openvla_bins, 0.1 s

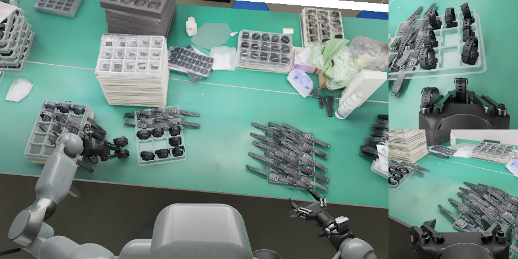R 417 261 1202, -31 -42 85, 93 -33 18, 89. L -347 110 1442, 54 14 83, 14 96 -25, 20. Camera 1414, 1 -43 -90

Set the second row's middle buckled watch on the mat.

128 128 128 128 128 128 255 128 129 130 128 128 128 0
